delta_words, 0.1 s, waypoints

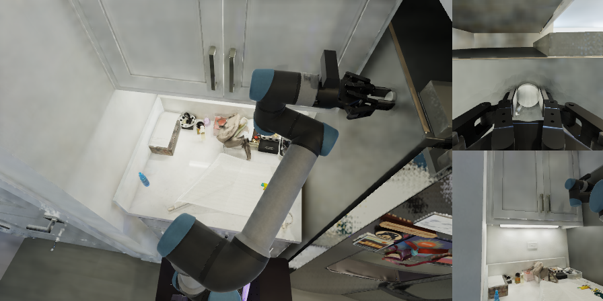R 360 408 401, 99 0 -15, -15 0 -99, 30. Camera 1159, 0 84 54, 100 0 0

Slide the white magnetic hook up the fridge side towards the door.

R left 3 up 9 near 12 tipaway 0 close 30
